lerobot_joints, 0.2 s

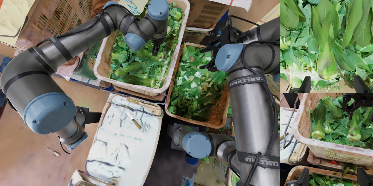R joints -85 -78 -110 -83 124 -90, 397 -336 971, -4 57 -82, 100 7 0, 76. L joints -125 -118 -77 -70 91 -120, 499 -123 852, 10 -1 -100, 99 -10 10, 70. Camera 102 -144 1543, 16 11 -98, 17 -98 -9
{"right_j1.pos": -85.2, "right_j2.pos": -78.0, "right_j3.pos": -110.1, "right_j4.pos": -82.5, "right_j5.pos": 123.6, "right_j6.pos": -90.1, "right_grip.pos": 87, "left_j1.pos": -125.3, "left_j2.pos": -118.1, "left_j3.pos": -76.6, "left_j4.pos": -70.5, "left_j5.pos": 91.2, "left_j6.pos": -119.5, "left_grip.pos": 80}

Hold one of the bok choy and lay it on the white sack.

{"right_j1.pos": -85.2, "right_j2.pos": -78.0, "right_j3.pos": -110.1, "right_j4.pos": -82.5, "right_j5.pos": 123.6, "right_j6.pos": -90.1, "right_grip.pos": 87, "left_j1.pos": -127.4, "left_j2.pos": -116.5, "left_j3.pos": -87.0, "left_j4.pos": -54.0, "left_j5.pos": 96.1, "left_j6.pos": -121.2, "left_grip.pos": 80}
